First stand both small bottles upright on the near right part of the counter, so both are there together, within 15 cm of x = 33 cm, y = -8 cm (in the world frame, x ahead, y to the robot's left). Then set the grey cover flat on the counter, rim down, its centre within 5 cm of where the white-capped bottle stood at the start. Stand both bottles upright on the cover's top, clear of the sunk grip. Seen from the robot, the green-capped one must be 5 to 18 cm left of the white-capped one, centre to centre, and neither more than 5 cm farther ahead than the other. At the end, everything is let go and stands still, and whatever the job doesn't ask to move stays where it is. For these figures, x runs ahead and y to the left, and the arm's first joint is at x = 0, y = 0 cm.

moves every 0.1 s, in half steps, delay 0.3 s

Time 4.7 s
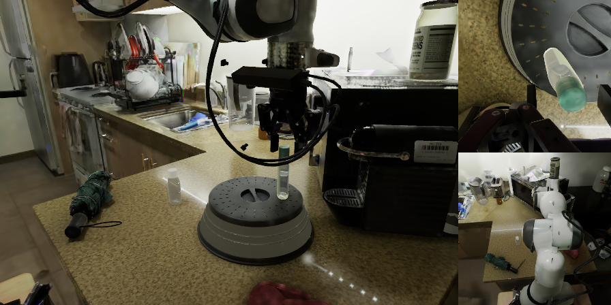C520 R531559401500600499431500572054e428466344

R494498495500500500469
R494498495500500500478
R495498496500500500478
R495498496500500500478
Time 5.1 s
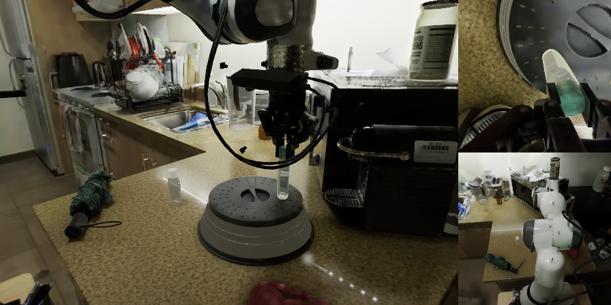C520 R531560401500600500431500572023e428466344

R497498498
hold
hold
hold
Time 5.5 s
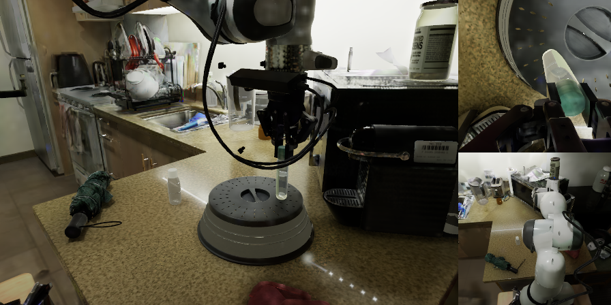C520 R530560401499600500431500572023e428466343

R501482498
R498466496
R475444470
R453428442
R435440419
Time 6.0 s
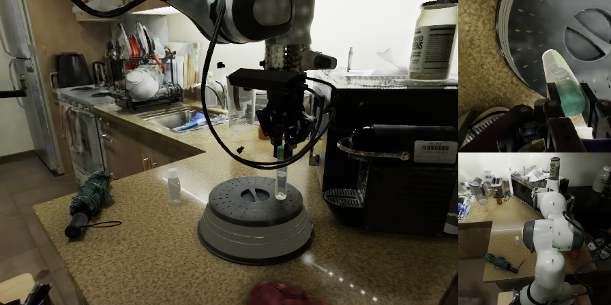C520 R530559400500600500431500572022e426465342

R424458403
R422478399
R437492420
R440498422
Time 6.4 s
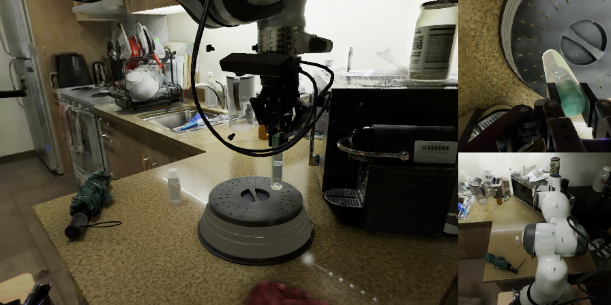C520 R525552396501600502431499572022e421463337

R440498422
R439498414
R453496429
R449494427
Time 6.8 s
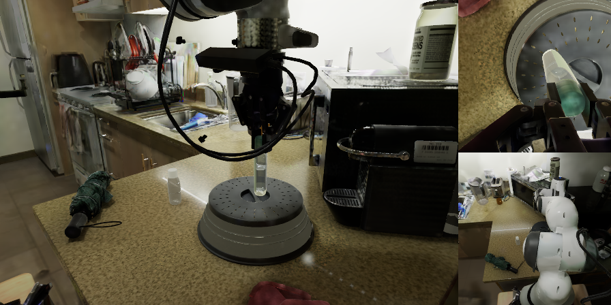C520 R516550385500600501431499573022e412460328

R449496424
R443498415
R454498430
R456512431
